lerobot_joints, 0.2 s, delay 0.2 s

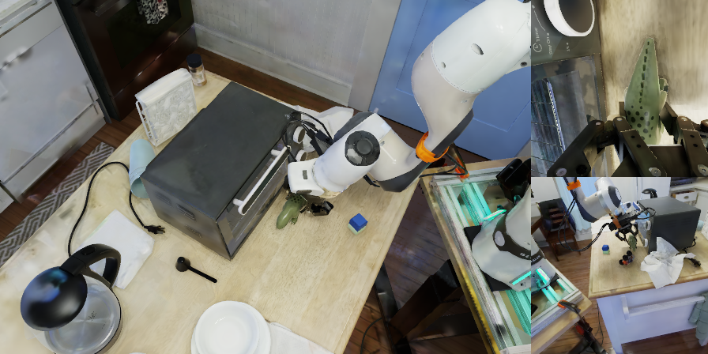R joints -17 18 -11 -140 -68 177 -6, 483 -197 32, 26 -25 -93, -67 65 -36, 45. Camera 636 334 955, -8 -56 -83, -99 14 0
{"j1.pos": -17.4, "j2.pos": 17.5, "j3.pos": -11.1, "j4.pos": -140.4, "j5.pos": -68.1, "j6.pos": 176.6, "j7.pos": -5.7, "grip.pos": 51}

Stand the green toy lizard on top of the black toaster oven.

{"j1.pos": -13.2, "j2.pos": 14.6, "j3.pos": -11.7, "j4.pos": -143.7, "j5.pos": -71.7, "j6.pos": 175.1, "j7.pos": 1.1, "grip.pos": 6}
